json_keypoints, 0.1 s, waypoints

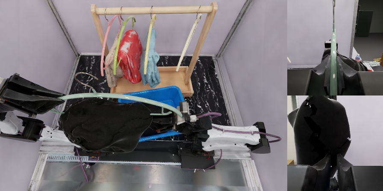R 15 -1 456, 2 82 57, 100 -3 0, 10. L -4 212 625, -2 -91 42, -100 3 0, 11. Camera -194 -18 972, 50 3 -87, 3 -100 -1
{"right": {"points": [12.6, -99.7, 387.3, 0.5, -1.0, 456.2, 30.5, -2.0, 456.3]}, "left": {"points": [-1.8, 320.7, 574.4, -20.0, 212.4, 625.2, 11.1, 211.6, 625.1]}}

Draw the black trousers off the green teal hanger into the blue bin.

{"right": {"points": [12.6, -100.6, 389.1, 5.6, -4.6, 461.5, 25.6, -5.3, 461.6]}, "left": {"points": [-0.8, 320.8, 574.7, -14.7, 212.4, 625.1, 5.3, 211.6, 625.0]}}
